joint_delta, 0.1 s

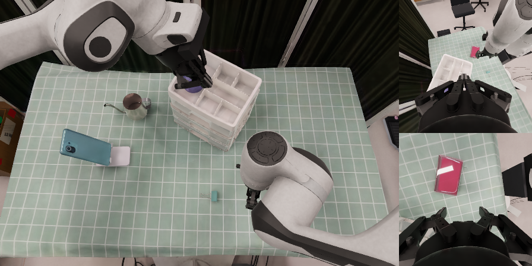R joints -101 33 96 -162 -65 135 113, 327 -222 86, -2 -11 -99, -97 25 -1, 85. L joints 54 52 -94 -113 27 123 14, 517 -76 338, -9 -52 -85, -97 25 -5, 1. Camera 175 -64 878, 37 0 -93, 1 -100 0

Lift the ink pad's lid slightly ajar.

R399530501528525443441500 L687481378269494618368499
